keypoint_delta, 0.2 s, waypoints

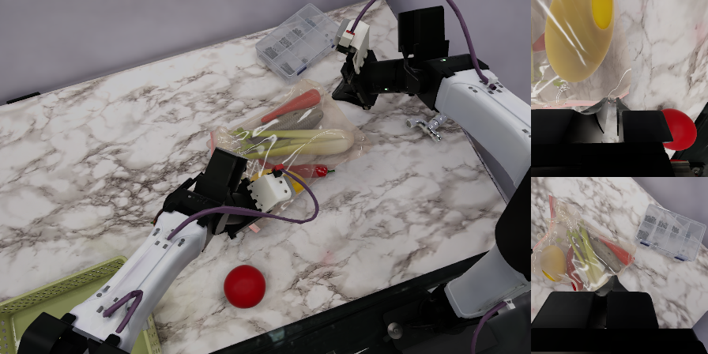R 141 606 391, -74 58 33, 41 1 91, 0. L -49 715 157, 44 87 20, 45 -2 -89, 17. Camera 743, -1 95 33, 100 1 0

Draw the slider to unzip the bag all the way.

R500505499504506498504506498 L510503481480507509496505479
